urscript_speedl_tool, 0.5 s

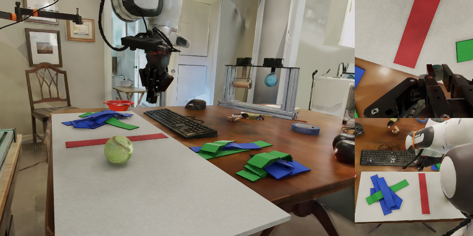R -75 111 756, -12 99 3, -75 -11 65, 17. Camera 249, 1 22 98, 100 -5 0

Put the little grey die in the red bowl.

speedl(in_tool([-0.139, 0.268, 0.019, -0.09, 0.07, -0.01]), a=5)
rq_move(254)
